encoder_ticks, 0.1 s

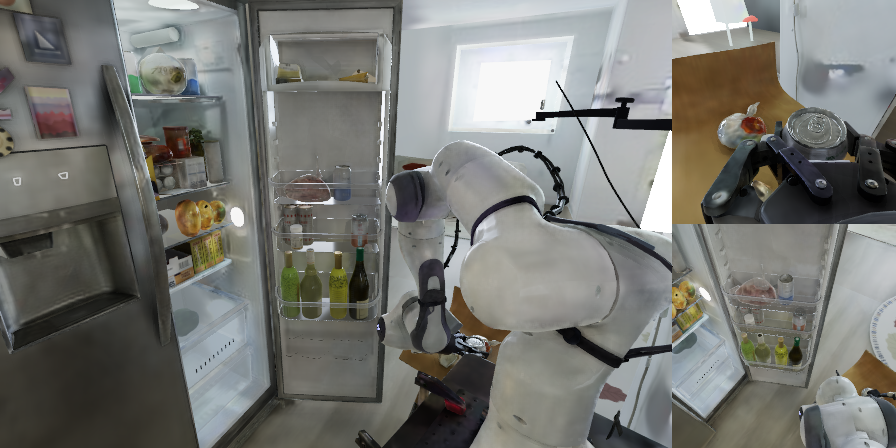R joints -35 71 -8 -101 -88 116 -10, 219 -499 693, -55 -77 -32, -81 58 0, 67. Camera -34 433 1384, 64 -70 -32, -74 -68 0
1649,2853,1957,897,1050,3365,1933,67

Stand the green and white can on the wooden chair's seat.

1648,2849,1958,891,1048,3364,1934,88
